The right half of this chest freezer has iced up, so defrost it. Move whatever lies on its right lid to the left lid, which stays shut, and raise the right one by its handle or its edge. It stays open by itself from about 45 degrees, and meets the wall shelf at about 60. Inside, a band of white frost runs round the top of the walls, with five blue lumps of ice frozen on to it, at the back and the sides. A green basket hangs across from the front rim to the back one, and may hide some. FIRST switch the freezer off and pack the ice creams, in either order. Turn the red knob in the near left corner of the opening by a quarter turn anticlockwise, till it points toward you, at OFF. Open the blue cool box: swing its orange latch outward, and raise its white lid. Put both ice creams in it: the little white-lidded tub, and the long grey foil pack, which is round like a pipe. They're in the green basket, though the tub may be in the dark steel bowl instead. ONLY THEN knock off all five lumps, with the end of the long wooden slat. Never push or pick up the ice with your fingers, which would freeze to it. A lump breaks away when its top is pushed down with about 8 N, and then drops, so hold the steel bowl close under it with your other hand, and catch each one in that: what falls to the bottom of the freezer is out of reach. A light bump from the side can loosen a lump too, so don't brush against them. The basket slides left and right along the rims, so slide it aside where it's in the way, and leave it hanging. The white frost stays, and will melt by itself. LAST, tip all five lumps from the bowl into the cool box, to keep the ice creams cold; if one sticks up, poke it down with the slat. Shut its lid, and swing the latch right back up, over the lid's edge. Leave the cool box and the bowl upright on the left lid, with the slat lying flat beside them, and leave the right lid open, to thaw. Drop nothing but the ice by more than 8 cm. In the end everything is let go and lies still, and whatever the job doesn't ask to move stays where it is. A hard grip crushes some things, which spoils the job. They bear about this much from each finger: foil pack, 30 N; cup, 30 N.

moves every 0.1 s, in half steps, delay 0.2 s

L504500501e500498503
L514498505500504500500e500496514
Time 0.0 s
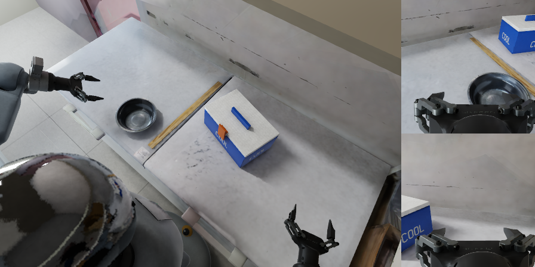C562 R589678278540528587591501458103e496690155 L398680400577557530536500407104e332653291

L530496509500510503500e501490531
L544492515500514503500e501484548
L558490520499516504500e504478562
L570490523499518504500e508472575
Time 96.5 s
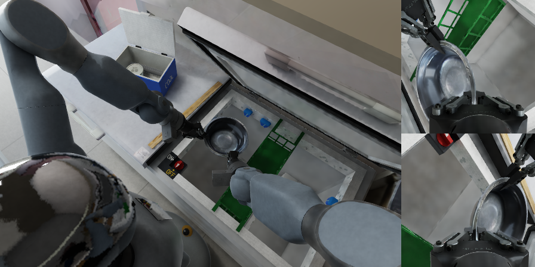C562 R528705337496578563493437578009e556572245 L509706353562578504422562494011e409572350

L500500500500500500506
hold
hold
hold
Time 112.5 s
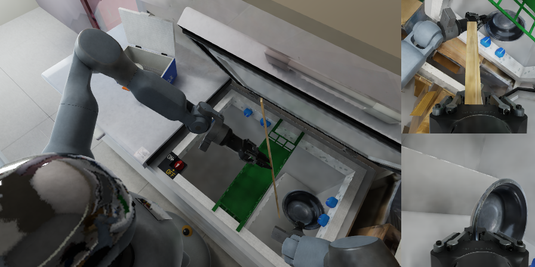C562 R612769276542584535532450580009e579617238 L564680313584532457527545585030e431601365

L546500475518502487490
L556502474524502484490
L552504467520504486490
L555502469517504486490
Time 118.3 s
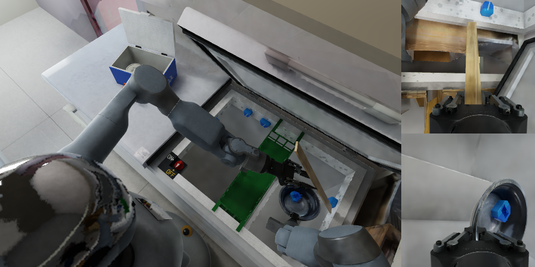C562 R613773288545581538529446579009e578623244 L600682299593516467533500594030e456630361

R527496504 L520504519499494496490
R528492497500500497500 L519506515
R520494497 L513504510
R513496496 L510502510499498499490
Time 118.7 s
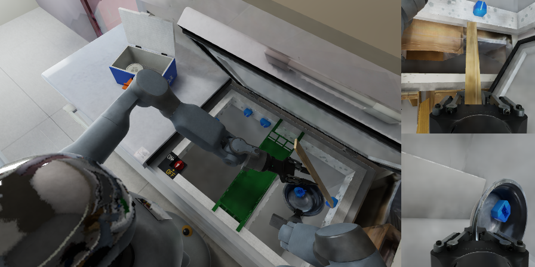C562 R619773291547579539528444578009e578625244 L602683302594515470530500595030e456633361

R511496491 L510502507497496497490
R513496490 L511502505
R511496491 L511504505
R513496493 L511502508500498497490
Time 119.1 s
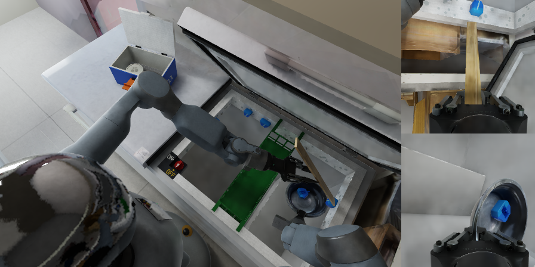C562 R621772290548578540528444578009e578625244 L604684304595514472529501596030e457635360

R511496491 L511502508
R508498494 L509502506
R504498499 L506500503
hold
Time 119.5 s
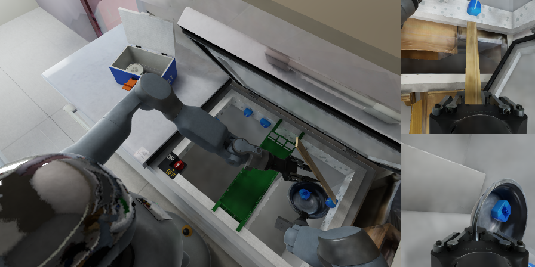C562 R622772288548578540528444578009e578624243 L606685305595513472528500596030e458636359

hold
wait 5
L507518498
L516538498500498500490
L513544501
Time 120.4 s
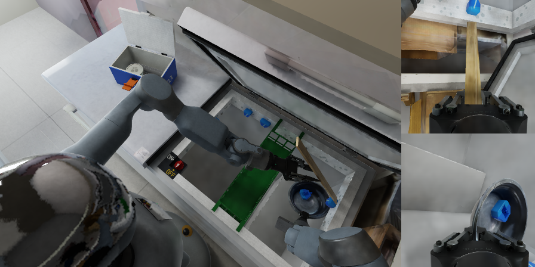C562 R623771288548578539528444578009e578624243 L607685305595512472528500596030e459637359

L509536506
L509528508
L509526506
L506528506
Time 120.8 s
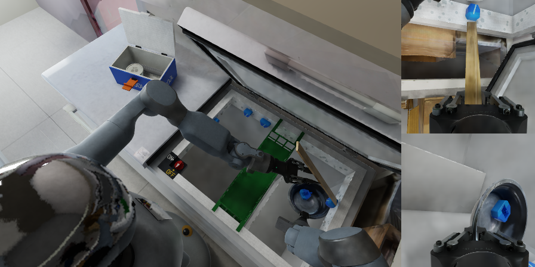C562 R623771288548578539528444578009e578624243 L609692305596512473527500596030e462641357

L506528506
L494496500
L482468496
L476438491
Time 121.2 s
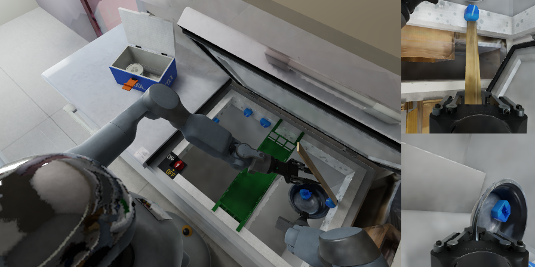C562 R623771288548578539528444578009e578624243 L610695305596512473527500596030e462642356

L477428486
L484458488
L493484493
L496502499
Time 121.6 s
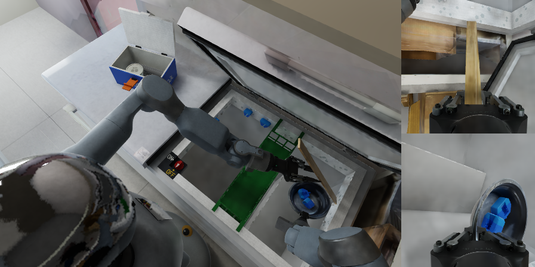C562 R623771288548579539528444578009e578624243 L606683304596512473527500596030e459637359

L497504500
hold
hold
hold
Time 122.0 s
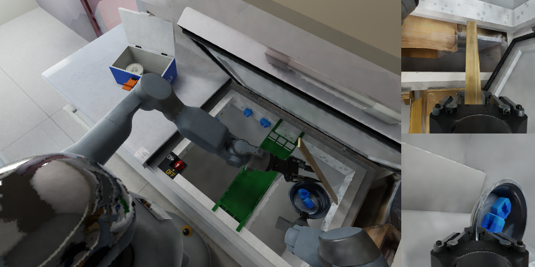C562 R623771288548579539528444578009e578624243 L606683304596512473527500596030e457635360

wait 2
R489506509 L482488522504510501490
R478512517501500501500 L464478543507518504490
R466518523 L460468567510518504490
R478514512 L477478539506512503490
R475502515507500510500 L467482532510512501490
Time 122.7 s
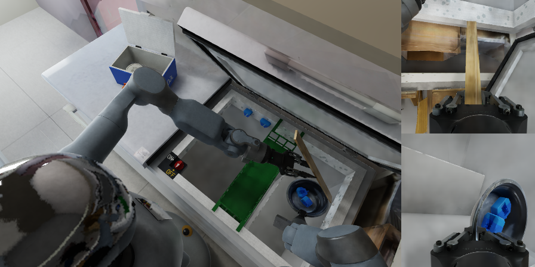C562 R620773291548578540528443578009e578625243 L600680310592516463538497593030e452631363

R472494517514500517500 L447484524516518504490
R473490519514500517500 L444478535516516504490
R478478515512500514500 L442478525517514503490
R478466515512500514500 L435484524520514505490
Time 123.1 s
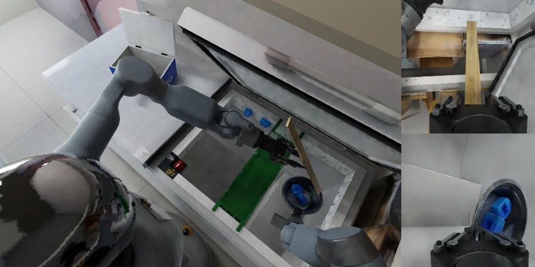C562 R615772295541579546532441574009e578624242 L591677316587522456547491588030e443623366

R479464510510500515500 L435482524520514505490e453440505
R483454500504500510500 L438480524518512504490e453442502
R491438494 L435484527518512504490
R491428497 L434486531517510505490
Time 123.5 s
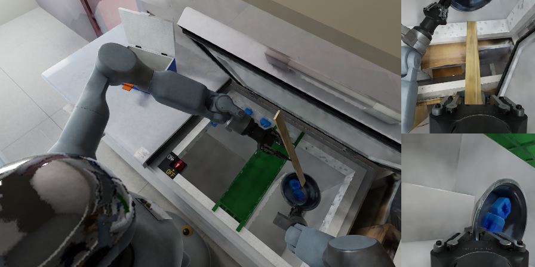C562 R611765297534579551537439570009e579617237 L578674321582531451555481581030e433613368

R490430493500498500500e490432485 L435486532517508505490
R489432492e486434486 L437486534517508505490
R489432495 L438488535516506504490
R490458499 L462492522509504503490
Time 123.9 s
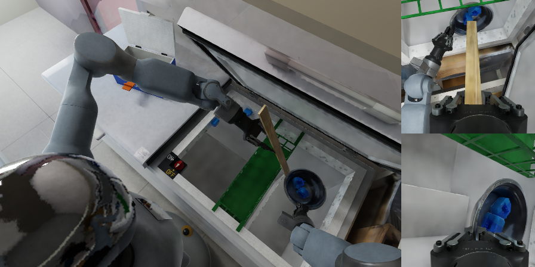C562 R611750296534579551536439570009e578605233 L564672328577540451562473574030e423605368

R490458496 L462494522507502504490e472474492
R490448490500498503500 L450494532511502505490e460468489
R493430496 L441488546514502505490
R494456497 L462494528509502503490
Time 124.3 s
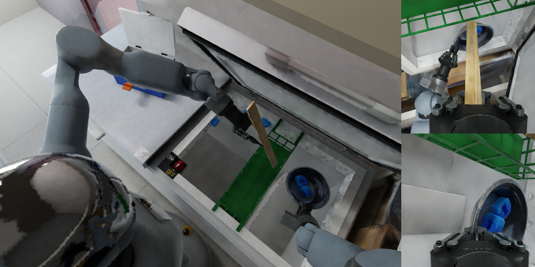C562 R609740296533579552536439570009e575596230 L555670334575546453564470571030e415601367

R486464500 L464496529507500504490
R479460502499498501500 L451500536509500506490
R480446509 L446494550510498504490
R486466506 L465498530506498503490
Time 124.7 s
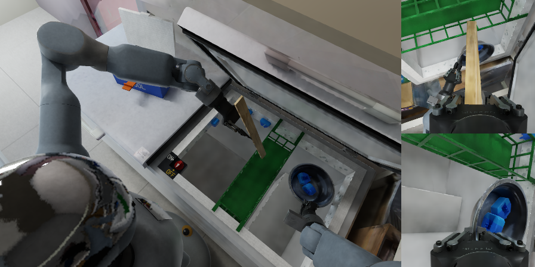C562 R608730296532579552536439570009e572587226 L546669341573552455565467569030e406598365

R473484516499498501500 L467500532506498506490
R457492528 L454502542507496507490
R446486542500496500500 L447498557507494507490
R462492528 L467500535504498504490e477486489
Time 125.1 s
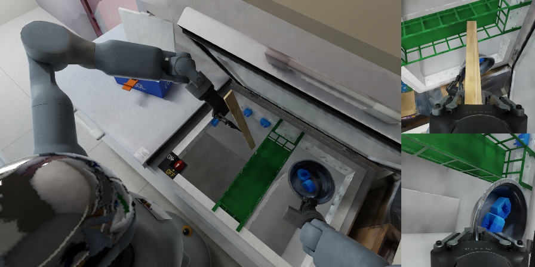C562 R604724299532579552535439571009e569582226 L537670349572557460565466568030e399596363

R458500529501496501500e492496528 L471500536504496504490e486484489
R450500540e491498538 L461504549506494508490
R434502551499496501500 L453504560506494511490
R454504533 L471500544504494507490
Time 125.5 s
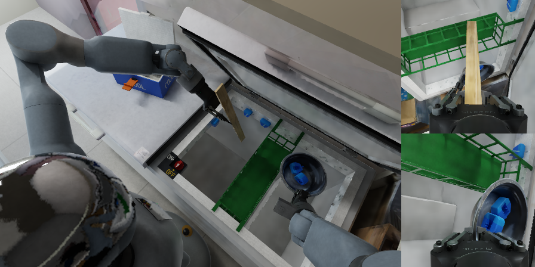C562 R595723307532578553533438571009e567581231 L529670357570562463565468569030e393594361

R454504533500496503500 L471500547503494506490
R450506538 L461504552503494508490
R436504549499494501500 L456506566504490510490
R453504535 L471502547504492507490
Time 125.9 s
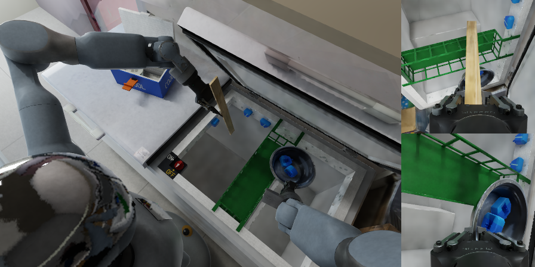C562 R586723315531579554533439572009e566581238 L521672366567567467565470570030e389594360

R454504533 L470504546504492507490
R450504538500498500500 L463506553503492508490
R434502551 L457506564504490510490
R454504533 L471504547503492508490e498488493
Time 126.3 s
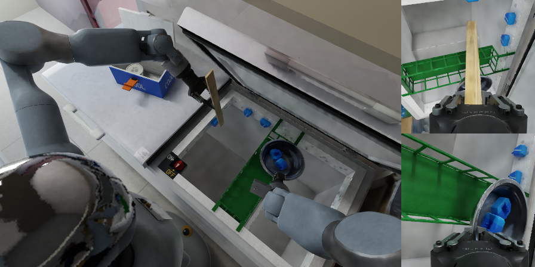C562 R577723323530579554531439573009e564582244 L514673375564571472562472573030e387593358

R454504533500496503500 L488498521e501490496
R450504538 L497498506
R440500551500496500500 L499498504
R460500536 L500498503
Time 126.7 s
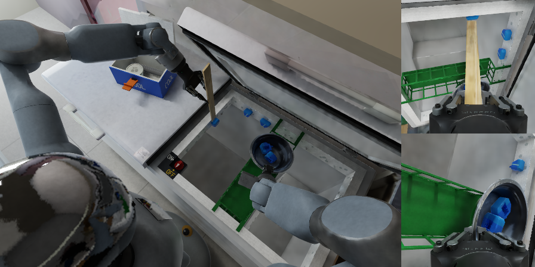C562 R567723330528579554530439573009e562584250 L510674381562574475561474575030e386592358

R460500536500496500500 L500498503
R454502542
R440502553500496503500
R460502536
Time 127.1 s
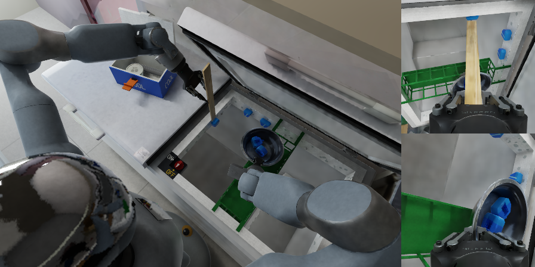C562 R558723339528579555528439574009e560585257 L510673381562574475561474575030e386592358

R462500536500498500500
R454502542500498500500
R439502552501494501500
R461502535
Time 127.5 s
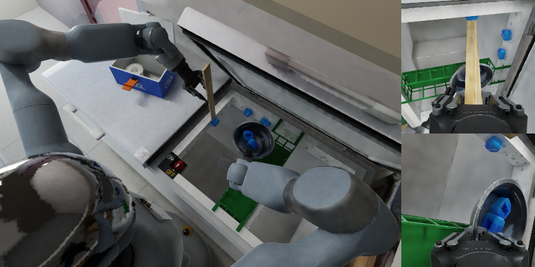C562 R549723347526579556527439574009e556587264 L510673381563574475561474575030e386592358

R462510533
R457522539499498499500
R455520538e493536530
R478538523e507548521
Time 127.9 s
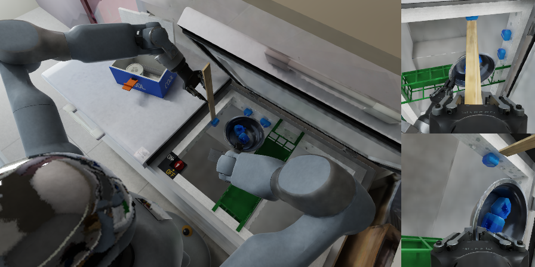C562 R540725354525579556525439575009e553592270 L510673381562574475561474575030e386592358

R495562511
R497562503
R500560503
R501566504
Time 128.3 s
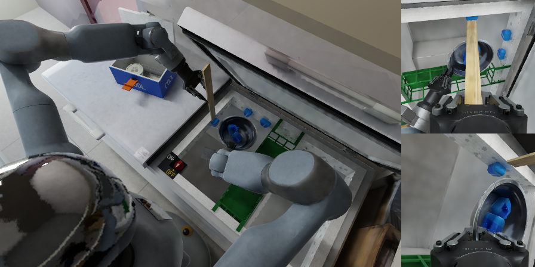C562 R537735357525579556525439575009e552601276 L510673381562574475561474575030e386592358

R500568500
R500566500e513568507
R501568504e514574503
R503566500
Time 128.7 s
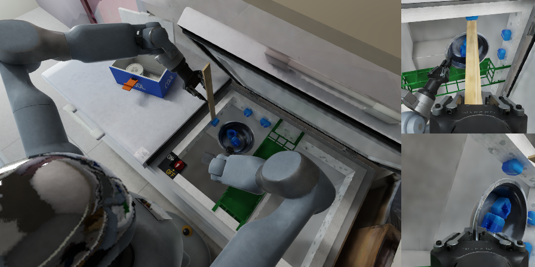C562 R537747358525579556524439575009e553612280 L510673381562574475561474575030e386592358

R504566501
R503570503
R501568499
R494564506502502507500e504568493
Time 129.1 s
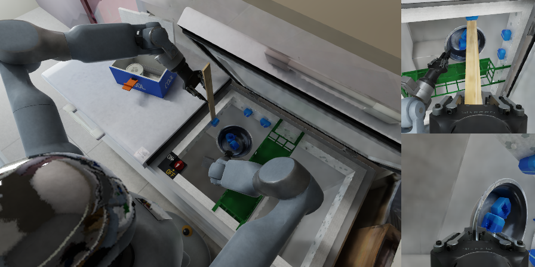C562 R537761358525579556525439575009e553625281 L510673381562574475561474575030e386592358

R486564514503504511500e505572489
R471546522503510523500
R457520530505512530500
R471502527506510520500
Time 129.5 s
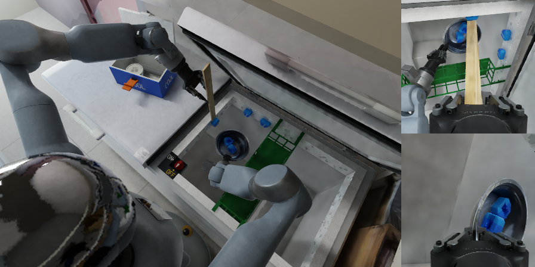C562 R533773360519580556532441574009e553636280 L510673381562574475561474575030e386592358

R478500520503506511500
R475500517502504510500e504518493
R472496520502502510500e503518494
R479498513502504507500
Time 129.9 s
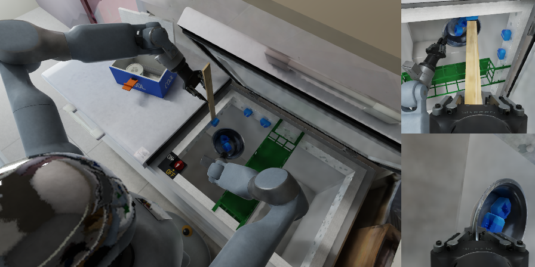C562 R527772366513580558542442570009e554640279 L510673381562574475561474575030e386592358

R486498512
R487498510
R486496509
R487498507
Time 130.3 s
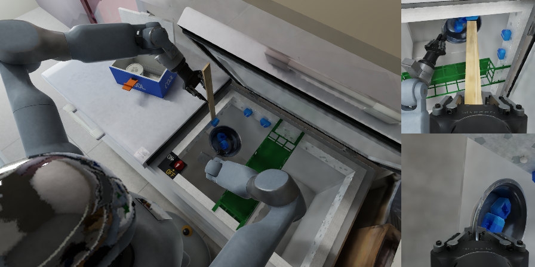C562 R524772368512580559545443569009e553642279 L510673381562574475561474575030e386592358

R487498507
R489498509
R490498507
R494500503
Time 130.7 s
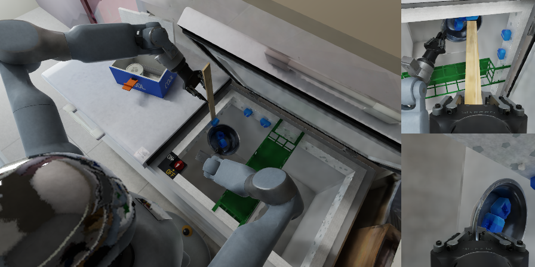C562 R522771370512580559545443569009e552642280 L510673381563574475561474575030e386592358

hold
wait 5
L504522504500502497490
L510542507499502496490
L506548506
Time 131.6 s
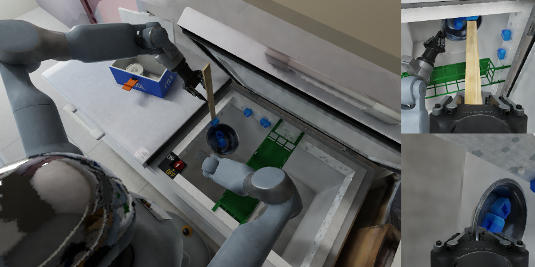C562 R521771370512580558545443569009e552643281 L511674382563573475561472574030e386593358

L503536506
L504528507
L503530506
L503530506
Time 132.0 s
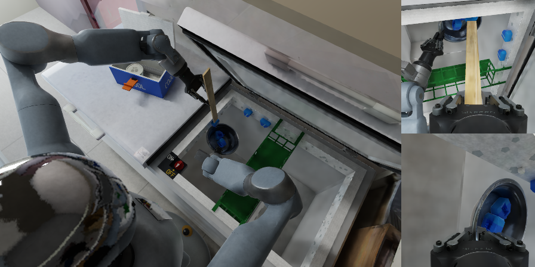C562 R521771370512580558545443569009e552643281 L512681383564573474561473574030e389595360

L502530507
L494494500
L490456490
L491434483
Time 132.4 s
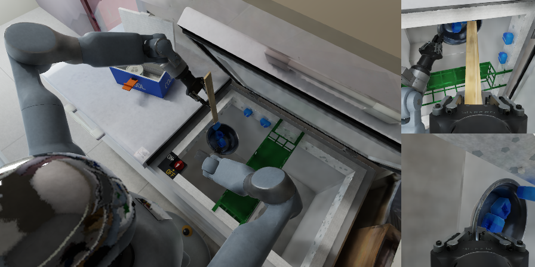C562 R521771370512580558545443569009e552643281 L512684384563573474561473575030e390595360

L491436480
L494462486e490482487
L498488493e500488494
L499508496
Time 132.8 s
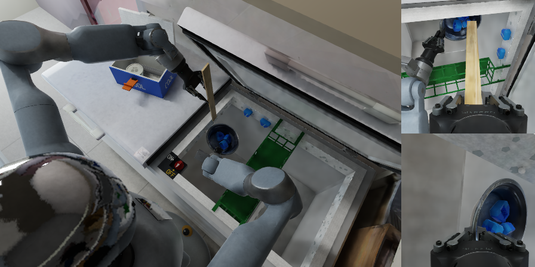C562 R521771370512580558545443569009e552643281 L511672381564572475561472575030e386593358

L500504497
L500502497
L500504497
L500504497
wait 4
R514508488 L520498505494492486490
R529516478499498499500 L541494509490482473490
R536518480498494493500 L543500511487478471490
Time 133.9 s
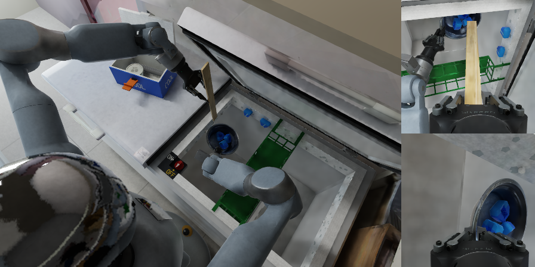C562 R522771370512580559545443569009e552643280 L513672382567570475558471576030e385593358

R531514491497488489500 L541500506487480471490
R530508509498484484500 L534506511487478473490
R534502522500482480500 L529508514485474475490
R533500526498480479500e487498510 L523508517485472478490
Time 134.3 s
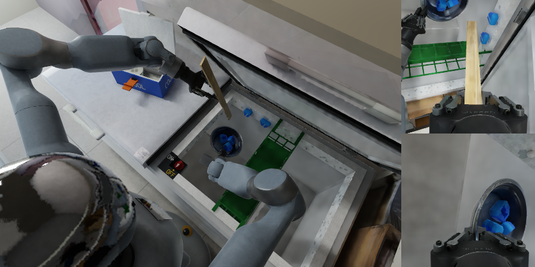C562 R529774368513580559535441572009e553642280 L521672385584552482538469587030e382600359

R534498528497478477500e490502507 L517512517484472479490
R536500529498480476500 L514512517484472482490
R534502528498480476500 L512516517484470485490
R534502528497480477500 L510512518486468483490
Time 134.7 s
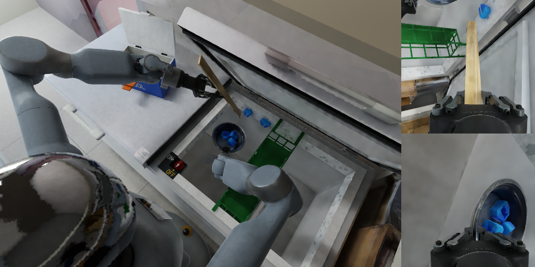C562 R536774374517578560514437577009e550642282 L525675390593537497513475596030e379607360

R537502525498482479500 L509514517486468483490
R534498528500482480500 L507516515486468486490
R532498528498484482500 L507516515486470486490
R519500518498492490500 L506508503491484492490
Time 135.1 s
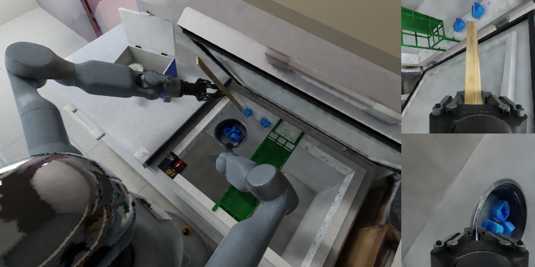C562 R543773379520576562492438578009e549643283 L527678396595527518486485598030e379611361

R514498517 L506508503494486494490
R513496515499498499500 L506502511494480492490
R517492520500498497500 L506508506494484492490
R512496514e506512491 L504506501496490493490
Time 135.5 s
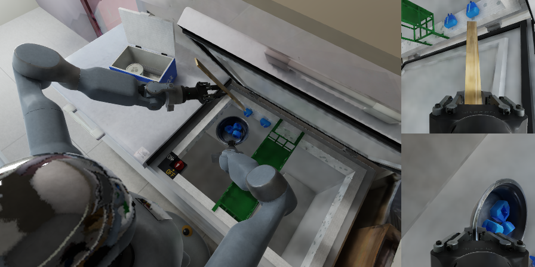C562 R546773383521575563486439578009e549645282 L527680398593522531471491595030e382613363

R509498508e507514490 L504504507497488494490
R509500506 L506502506497488494490
R509498508 L506502503494490494490
R509498508 L504504504494488494490
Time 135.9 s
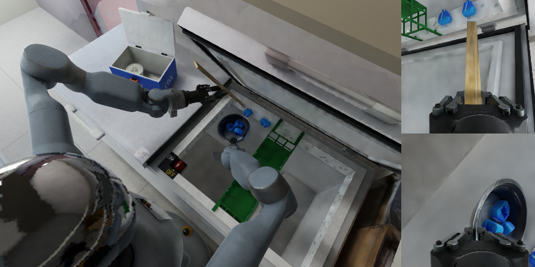C562 R548772385521575563485439578009e550646281 L528681400590519538462495592030e385615364

R504500510 L504502507497488494490
R503500508e504514493 L506502500499492496490e501526504
R501500504e506512491 Le493522502
hold
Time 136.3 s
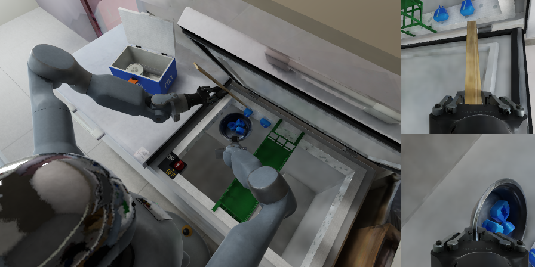C562 R550771388521575563484439578009e550647281 L528682401588517545455499589030e387617366

R503502497 L501496501
L501496501
L501496501
hold
hold
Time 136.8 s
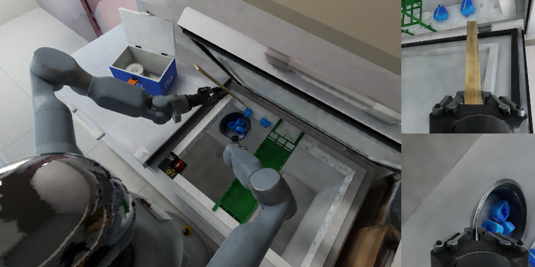C562 R550771388521575563485439578009e550648280 L529682401588517545454500589030e387619366

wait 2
L508502497499500501490
L517504494497500503490
L520522494
L516538498
L510542501e516532507
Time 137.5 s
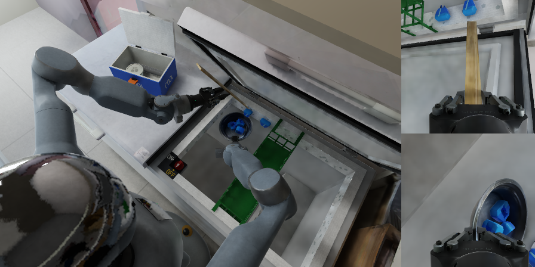C562 R550771387521575563485439578009e550648280 L531683400588518545454500589030e389620367

L507532501e507532504
L506524503
L506522503
L508520500
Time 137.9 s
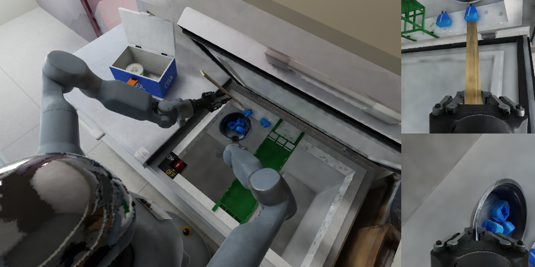C562 R550771387521575563485439578009e550648280 L533691400587519545454500589030e393624368

L507526501e504526501
L494496503e477514495
L482458505
L483428503
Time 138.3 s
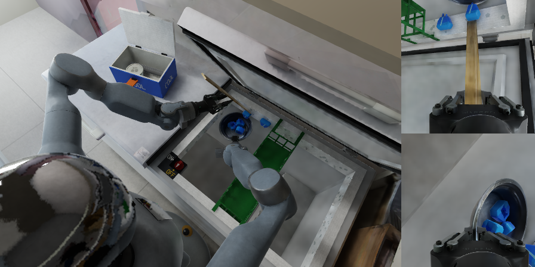C562 R550771387521575563485439578009e550648280 L533694400587520545454500589030e392626368

L486426495
L491456497
L500480494
L503498494
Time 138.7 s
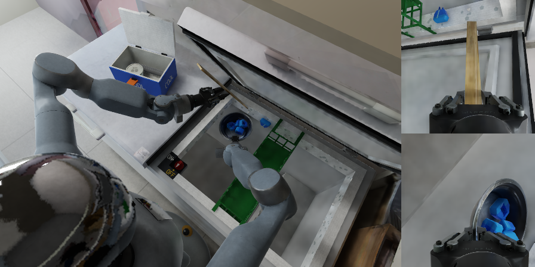C562 R550771387521575563485439578009e550648280 L530681401587519546454500589030e385624366

L501498496
hold
hold
hold
hold
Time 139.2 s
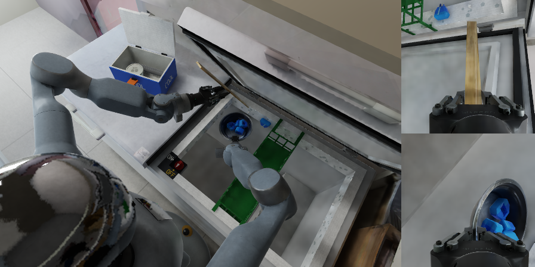C562 R550771387521575563485439578009e550648280 L530681401587519545454500589030e385623365

hold
R486510483 L508502491
R473520465 L517500483
R472522459503510506500 L521500476
R482518466507520510500 L521500476
R497508477510528513500 L521500476
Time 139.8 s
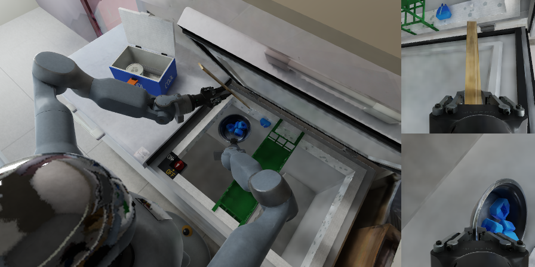C562 R547773383522574563488438577009e552650278 L532681398587519545454500589030e387623366

R501506479510532515500 L521498476
R502506480512532517500 L522498477
R502506480512532517500 L522498477
R502506480510532515500e497516494 L524500478
